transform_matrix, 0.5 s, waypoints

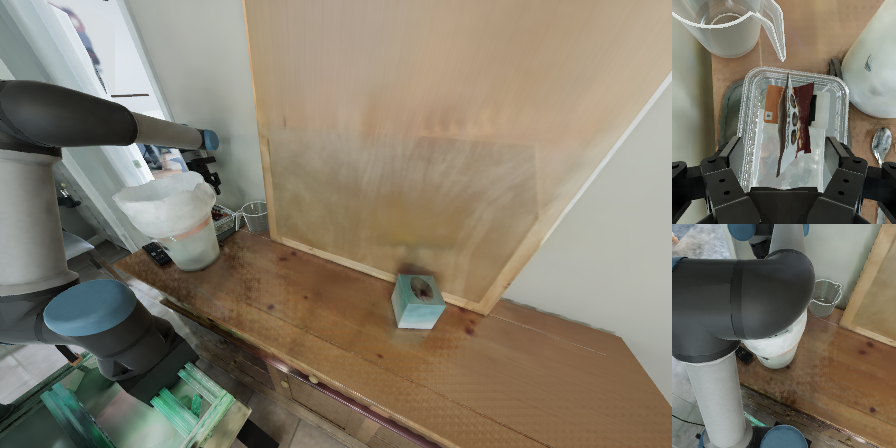R 506 327 173, -10 -37 -92, -99 2 10, 65. Camera 2 -562 639, 74 34 -58, 45 -89 5
matrix: 0.022 -0.994 -0.103 0.506 -0.928 0.018 -0.371 0.327 0.371 0.104 -0.923 0.173; gripper: 0.065

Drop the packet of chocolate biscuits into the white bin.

matrix: 0.023 -0.981 -0.190 0.493 -0.929 0.049 -0.368 0.300 0.370 0.185 -0.910 0.111
